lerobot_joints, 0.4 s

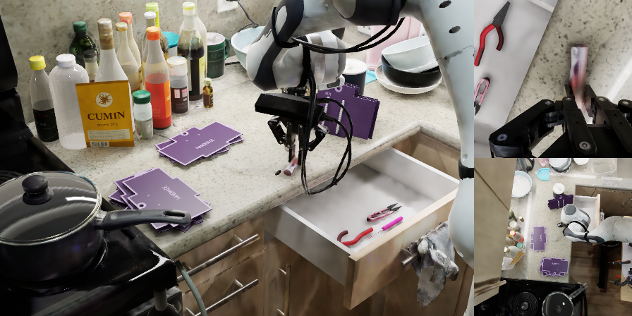R joints -4 36 -15 -106 15 141 37, 606 -200 15, -1 0 -100, 90 44 -1, 18. Camera -243 638 764, 66 -52 -54, -62 -78 0
{"j1.pos": -3.9, "j2.pos": 36.4, "j3.pos": -15.0, "j4.pos": -106.1, "j5.pos": 14.8, "j6.pos": 141.0, "j7.pos": 37.4, "grip.pos": 20}

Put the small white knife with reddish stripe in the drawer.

{"j1.pos": -2.6, "j2.pos": 31.3, "j3.pos": -16.6, "j4.pos": -107.2, "j5.pos": 13.7, "j6.pos": 137.5, "j7.pos": 38.4, "grip.pos": 0}
